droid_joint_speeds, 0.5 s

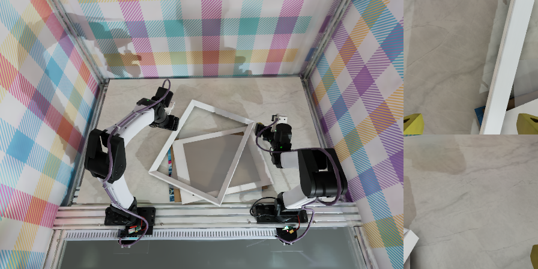R joints 1 87 21 40 4 7, 377 -311 76, 89 -5 -45, -9 -99 -7, 93. L joints -21 103 78 -46 -6 -6, 385 171 101, 34 -2 -94, -23 -97 -7, 67. Camera -160 -3 951, 50 1 -87, -1 -100 -2

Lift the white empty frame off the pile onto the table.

[0.00, 0.00, 0.00, 0.00, 0.00, 0.00, 0.00, -0.05, 0.46, 0.53, -0.47, 0.15, 0.17, 0.31]
